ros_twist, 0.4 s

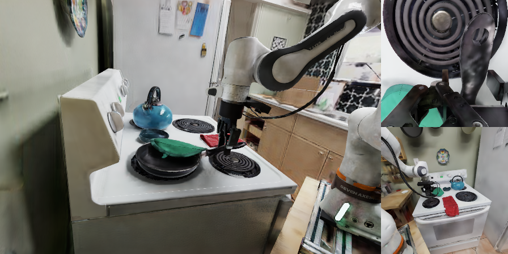R 368 281 61, -2 0 -100, -78 63 2, 53. Camera 104 813 320, 59 -74 -32, -75 -65 13

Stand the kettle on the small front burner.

twist: {linear: {x: 0.000, y: 0.000, z: 0.001}, angular: {x: -0.01, y: 0.01, z: 0.00}}
gripper: {position: 0.013}
